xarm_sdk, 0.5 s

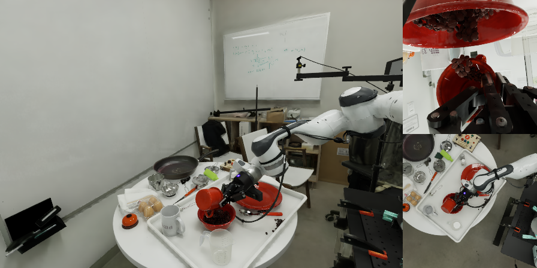R 623 96 130, 35 88 -33, -91 41 12, 10. Camera 316 720 617, 50 -82 -27, -86 -51 -5
arm.set_servo_cartesian([622.8, 95.8, 129.8, 160.7, 69.6, -132.4])
arm.set_gripper_position(99)

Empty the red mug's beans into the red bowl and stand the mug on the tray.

arm.set_servo_cartesian([617.3, 105.0, 129.1, 151.5, 73.1, -139.2])
arm.set_gripper_position(4)
